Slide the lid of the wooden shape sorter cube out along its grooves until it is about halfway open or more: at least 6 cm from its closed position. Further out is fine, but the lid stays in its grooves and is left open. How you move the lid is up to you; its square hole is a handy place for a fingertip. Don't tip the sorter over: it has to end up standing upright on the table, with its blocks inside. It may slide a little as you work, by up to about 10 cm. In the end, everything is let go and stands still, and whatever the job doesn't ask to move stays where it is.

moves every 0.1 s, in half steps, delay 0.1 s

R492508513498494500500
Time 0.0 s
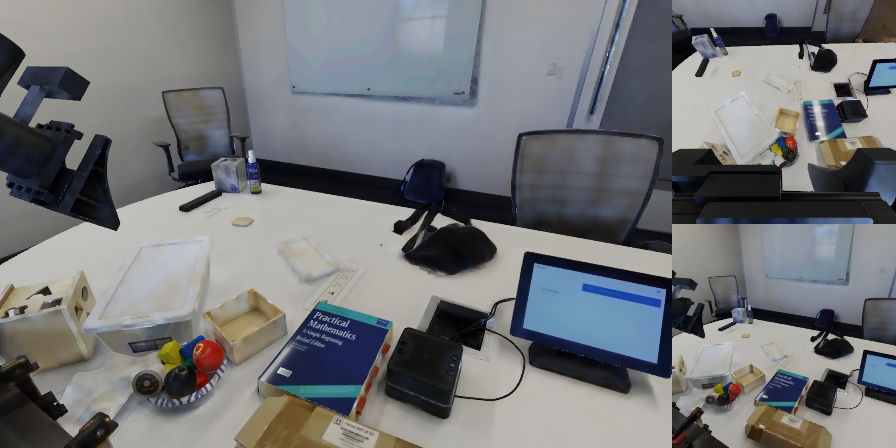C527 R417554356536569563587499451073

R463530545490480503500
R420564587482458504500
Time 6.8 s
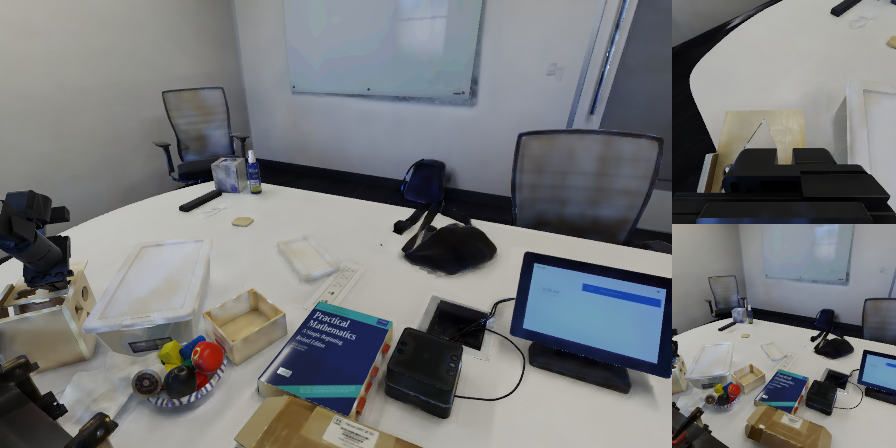C527 R345623406474577558593503537000

R496498501
hold
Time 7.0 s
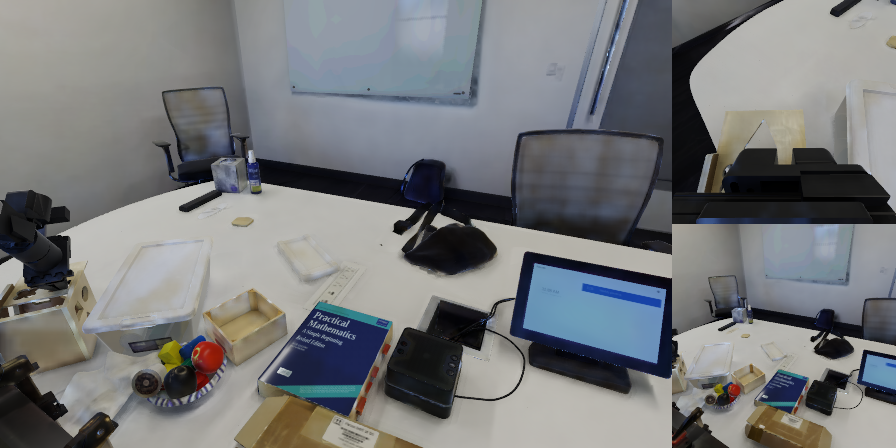C527 R345623406474577558593503537000

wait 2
R495470505506500501500
R493442511510500503500
R494400513517500504500
R494360515521500505500
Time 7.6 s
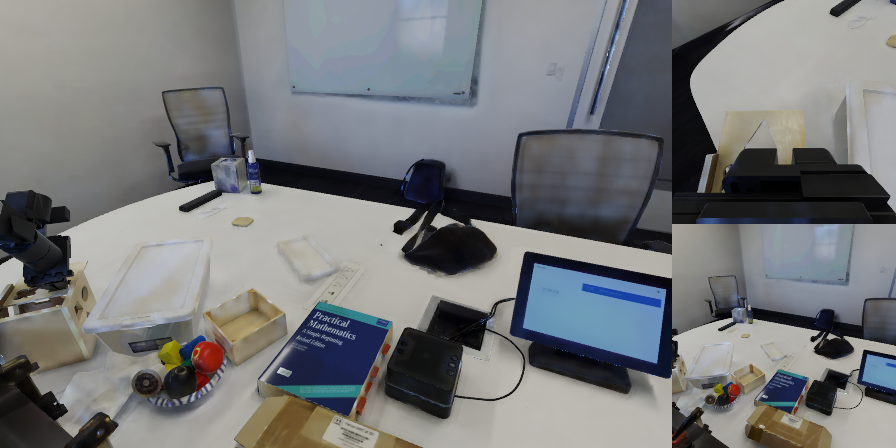C527 R345622406474577558593504537000

R497330504523498503500
R503324490518498500500
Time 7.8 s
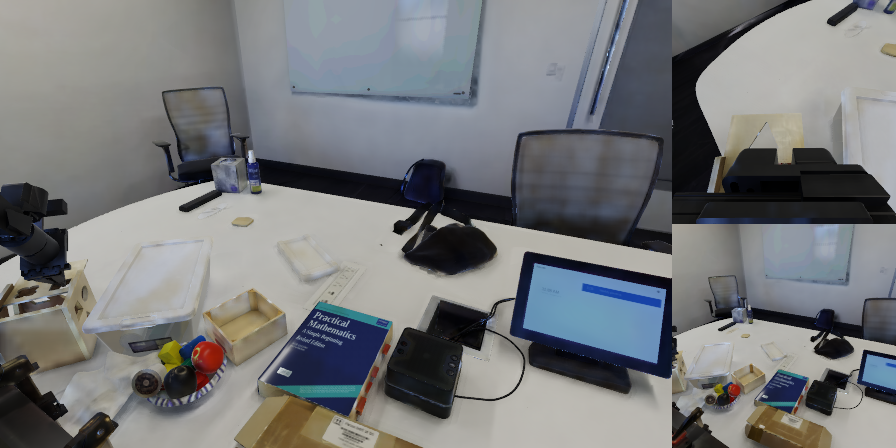C527 R344612408472572563593504537000

R514358464507498493522
R524402436491500489522
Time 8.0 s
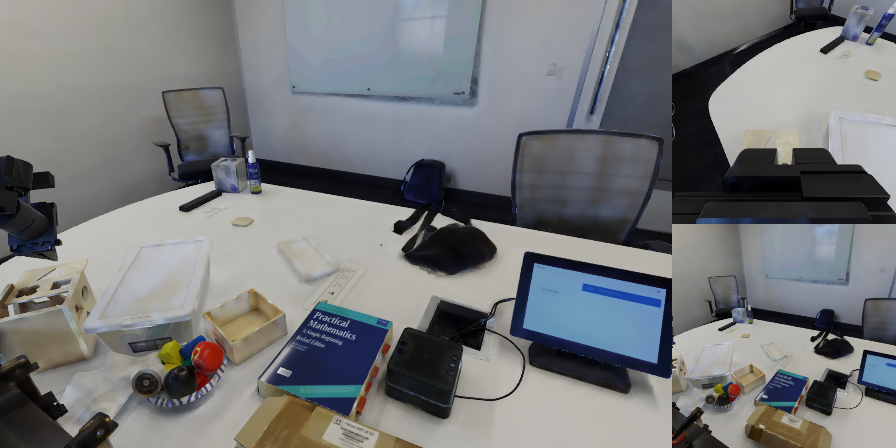C527 R344597410470565570593502537003

R527450428480500484540
R527478428478500483529
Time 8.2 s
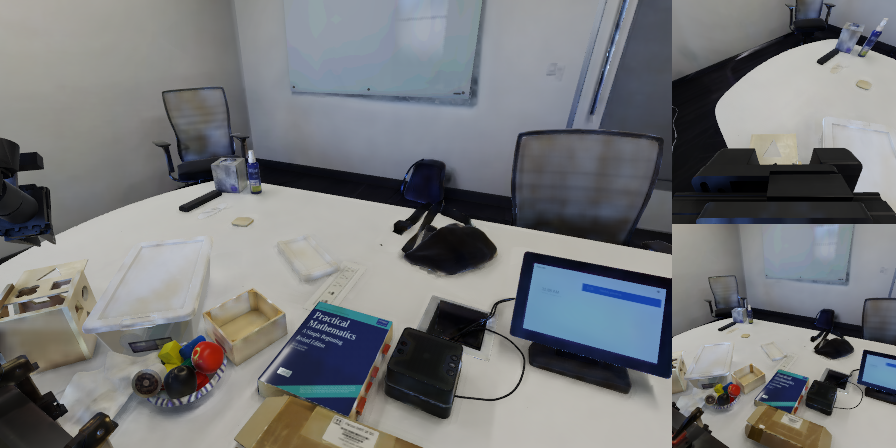C527 R344592408470566569593502537027

R526486438480500484521
R525482446484498484500
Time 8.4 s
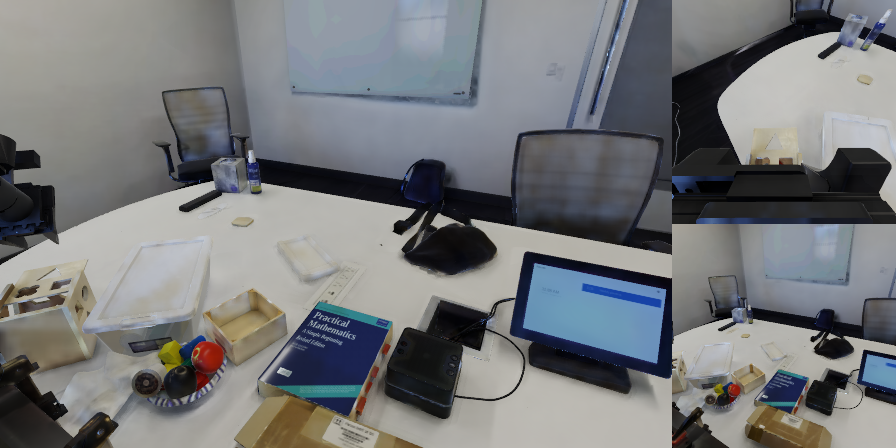C527 R345592404471570565593503537053

R524476453488498485500
R523472461492498485500
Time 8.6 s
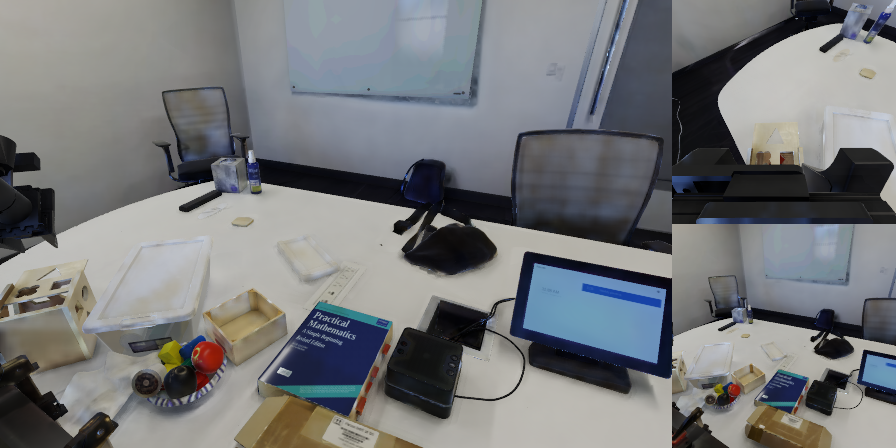C527 R345592402472572563593504537053

R523470463494498485521
R525472462494498485521
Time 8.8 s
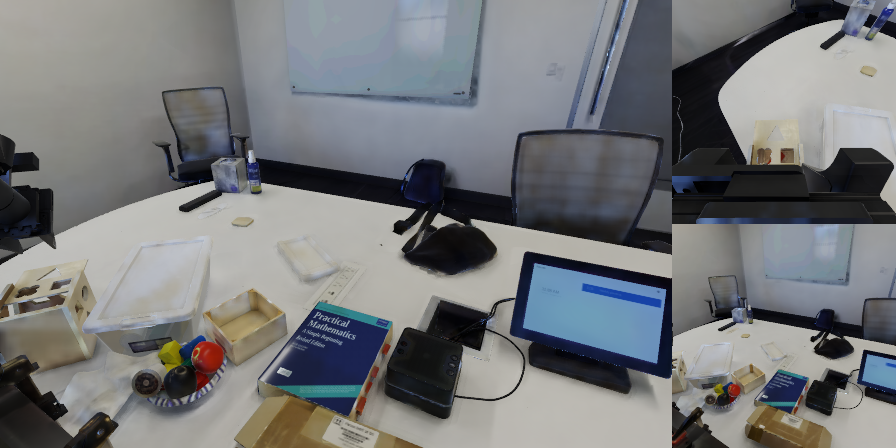C527 R346592401472573563593504537057

R526472464494500485512
R524474467494500485500
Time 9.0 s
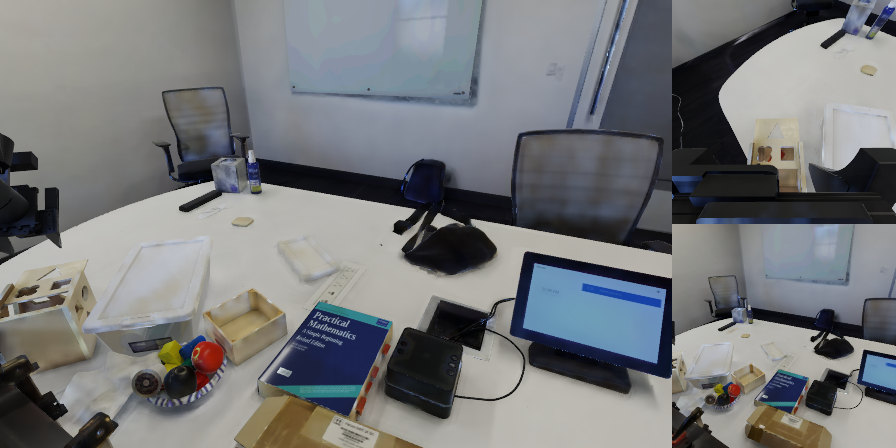C527 R346591400472574562593504538075

R523478471496500486500
R521478473496500486500
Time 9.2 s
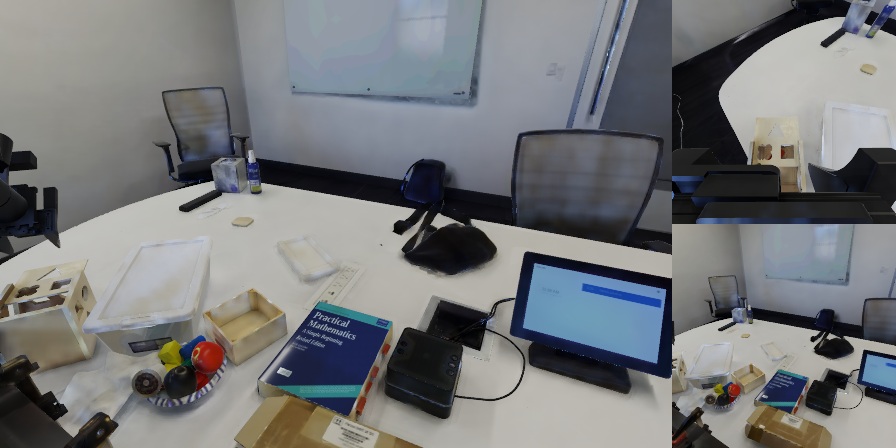C527 R346591399472574561593504537074

R521476475498500486500
R521476477498500486500
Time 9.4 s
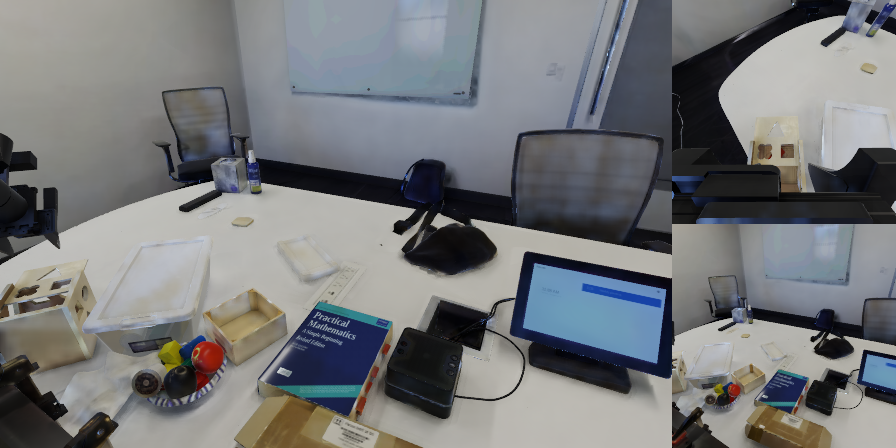C527 R347591399473575561593503537074

R518480480498500488500
R512492484497498492500
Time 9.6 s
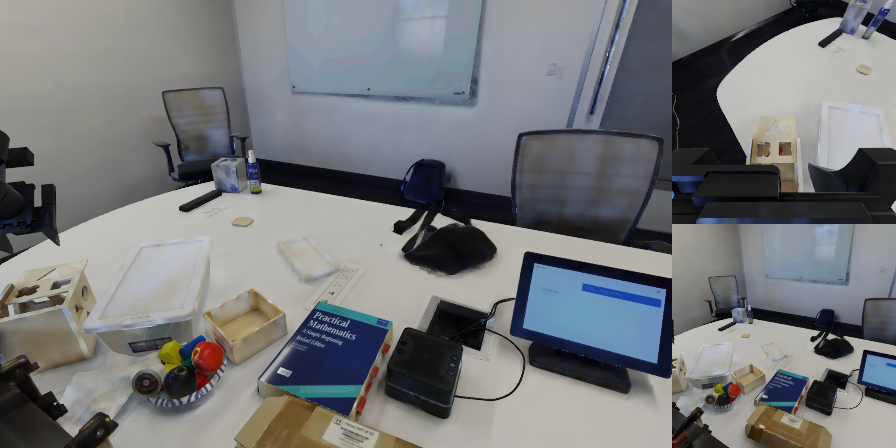C527 R348587398475574562593500537074

R506506487495498495500
R503514490494500497500
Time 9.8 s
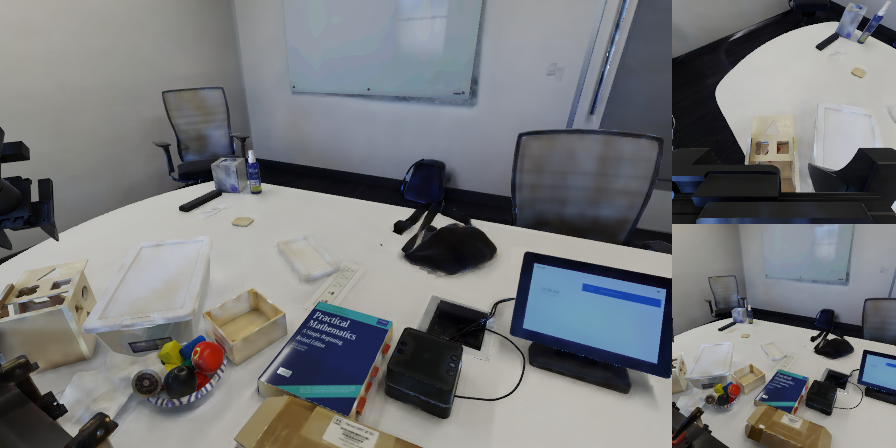C527 R349587397477575562593498538074

R499510494
R500508498
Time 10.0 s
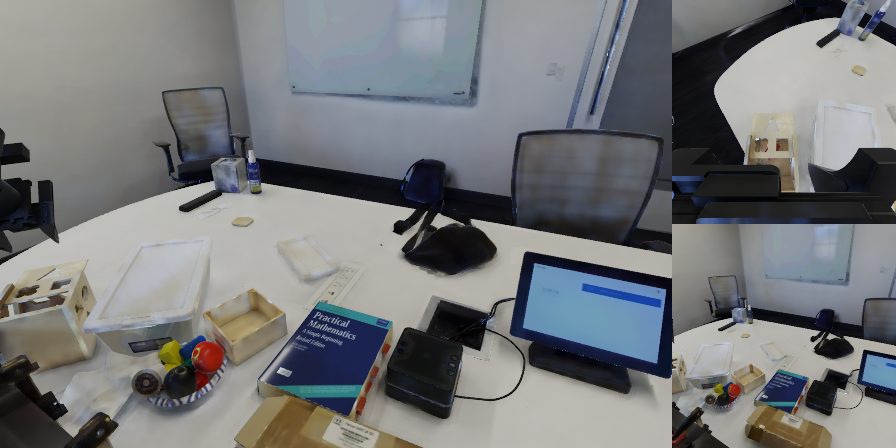C527 R350587396477576561593498537074

R498506502
R498504502
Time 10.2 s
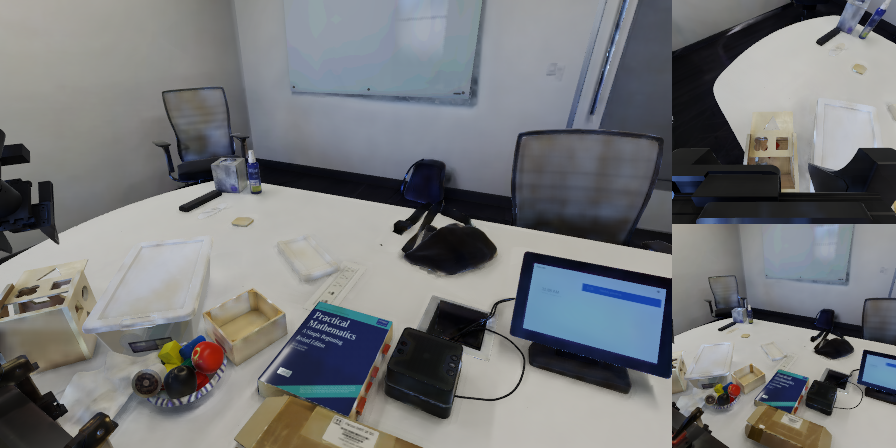C527 R350588396478576561593498537074

R498504502
R498504502
R496504502
R498504502
R498504502
R498504502
R498504502
R498504502
R498504502
R498504502
R498504502
R498504502
R498504502
R500504502
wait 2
